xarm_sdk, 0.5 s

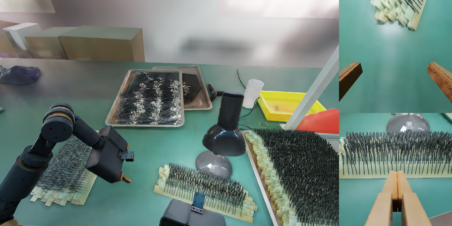R 453 -84 73, 70 -23 -67, -31 -95 1, 0. L 565 132 72, 2 -44 -90, -100 -3 0, 72. Base. Camera 266 0 573, 77 -1 -64, 0 -100 1
right.set_servo_cartesian([453.4, -84.1, 73.1, 179.3, -47.6, -17.4])
right.set_gripper_position(0)
left.set_servo_cartesian([564.6, 131.9, 72.5, -180.0, -26.4, -88.1])
left.set_gripper_position(850)
base.move(0.0, 0.0, 0.0)

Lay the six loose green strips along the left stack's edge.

right.set_servo_cartesian([456.6, -94.4, 53.1, 180.4, -47.2, -18.3])
left.set_servo_cartesian([564.7, 132.0, 72.5, -180.0, -26.4, -88.0])
left.set_gripper_position(844)
base.move(0.3, -0.9, 0.1)
